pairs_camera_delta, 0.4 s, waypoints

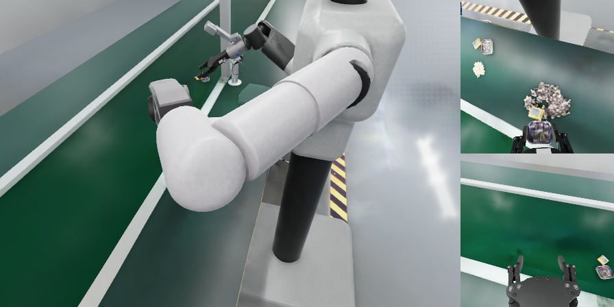R -119 -340 1153, -82 41 40, 2 -68 74, 70. L -104 28 823, 9 53 85, 9 84 -53, 50. Camera 663, 0 -74 -67

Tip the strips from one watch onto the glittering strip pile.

L: position x=+11 y=-6 z=+7 rotation rx=+4.9 ry=+18.6 rz=+30.0 grip=-11
